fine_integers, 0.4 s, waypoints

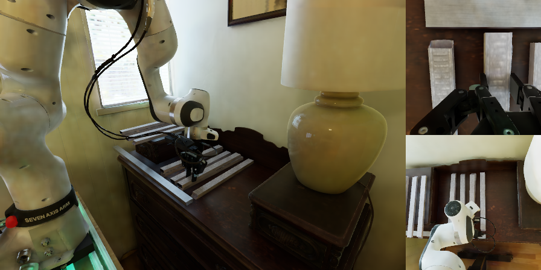R 442 -20 23, -17 -1 -99, -2 100 -1, 32. Camera 5 -563 463, 64 69 -35, 73 -68 -1
44197,-1961,2258,236,-29711,98,3227

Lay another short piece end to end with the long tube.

42068,-94,6937,-2928,-29584,-206,34
